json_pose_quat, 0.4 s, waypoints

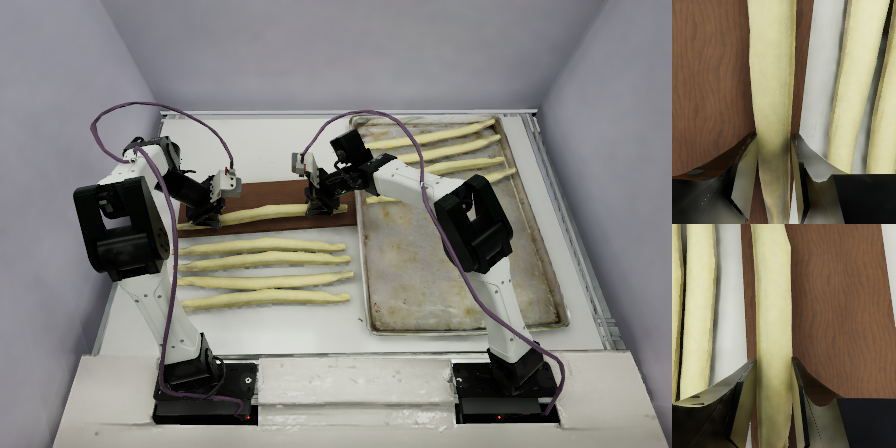R 396 105 63, -2 83 -55, 100 1 -2, 28. L 374 325 49, 6 -57 -82, -98 -18 6, 27. Camera -109 45 859, 50 -1 -87, -1 -100 1
{"right": {"position": [0.396, 0.105, 0.063], "rotation": [0.344, -0.623, -0.622, -0.325], "gripper": 0.028}, "left": {"position": [0.374, 0.325, 0.049], "rotation": [0.211, 0.737, -0.606, 0.211], "gripper": 0.027}}

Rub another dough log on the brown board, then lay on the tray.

{"right": {"position": [0.404, 0.102, 0.042], "rotation": [0.342, -0.620, -0.625, -0.328], "gripper": 0.012}, "left": {"position": [0.381, 0.320, 0.042], "rotation": [0.201, 0.731, -0.611, 0.226], "gripper": 0.012}}
